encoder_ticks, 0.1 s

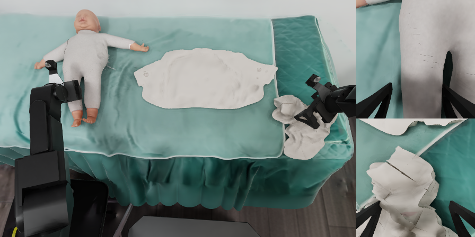R joints -43 37 27 -49 -36 56 54, 548 -347 55, 31 33 -89, 77 -64 3, 99. L joints 35 -24 6 52 16 -6 -55, 587 476 44, 57 14 -81, 24 -97 0, 68. Camera 189 19 738, 40 7 -91, 7 -100 -5
1556,2466,2350,1488,1642,2687,2664,99,2450,1772,2121,2640,2227,1983,1417,68

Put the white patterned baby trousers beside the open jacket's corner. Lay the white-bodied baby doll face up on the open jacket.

1562,2450,2362,1508,1654,2689,2655,56,2455,1778,2116,2625,2222,1987,1424,27
